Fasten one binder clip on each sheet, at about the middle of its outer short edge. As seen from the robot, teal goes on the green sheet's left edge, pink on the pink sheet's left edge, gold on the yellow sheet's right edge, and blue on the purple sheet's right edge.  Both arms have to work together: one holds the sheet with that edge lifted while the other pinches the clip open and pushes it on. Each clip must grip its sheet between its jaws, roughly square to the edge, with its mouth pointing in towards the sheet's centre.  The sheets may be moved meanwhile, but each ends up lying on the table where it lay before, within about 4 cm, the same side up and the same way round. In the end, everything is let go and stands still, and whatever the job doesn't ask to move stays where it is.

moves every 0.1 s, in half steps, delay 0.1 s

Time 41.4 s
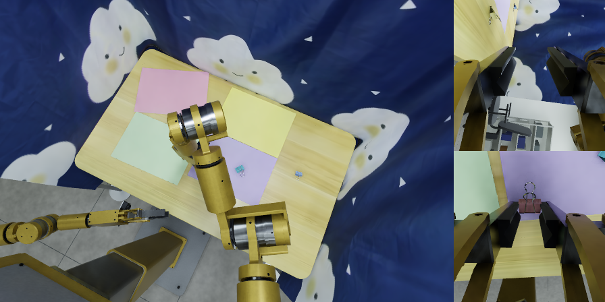C576 R475703284500600497593499463022e507639238 L450700246599500510498401515036e291689218

R485500452493428502500
R485498452495430502500
R485498452495430502500e518496502
R485500452493428502500e516490502
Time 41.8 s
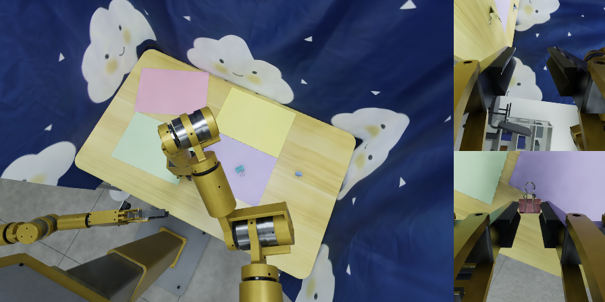C576 R471703275500600492599501511022e509640237 L450700246599500510498401515036e291689218

R491498454493428502500
R487500453493430502500
R484500454495430502500
R483500452494428504500
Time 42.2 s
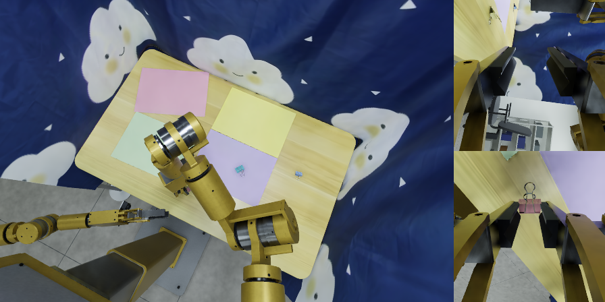C576 R469703265503599488580505560022e510639238 L450700246599500510498401515036e291689218

R483500452494428504500
R483502452495428502500e501484504
R482502454493428502500e498480506
R489498458496430501500
